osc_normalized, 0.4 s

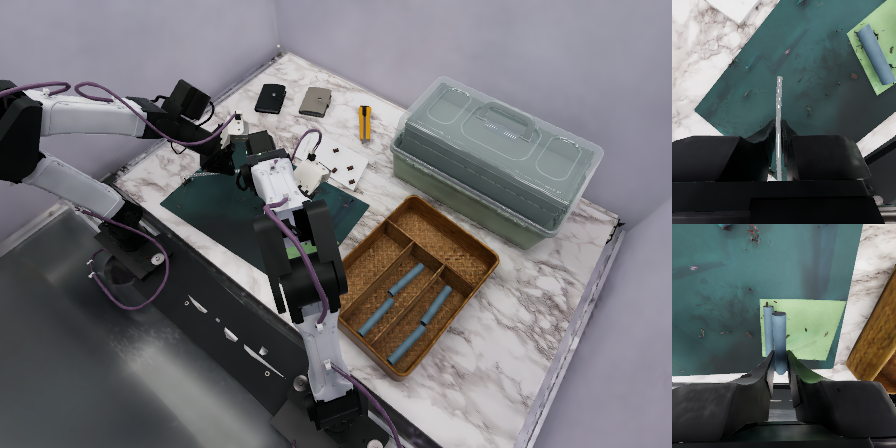R 243 30 71, 35 4 -94, -3 -100 -5, 17. L 278 250 67, 49 -42 -76, -66 -75 -1, 6. Camera -58 -349 831, 41 32 -85, 62 -79 0

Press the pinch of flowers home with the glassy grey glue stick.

[-0.020, -0.006, -0.040, -0.025, 0.041, -0.044, 0.77, -0.011, 0.013, -0.066, -0.040, 0.005, 0.032, 1.00]
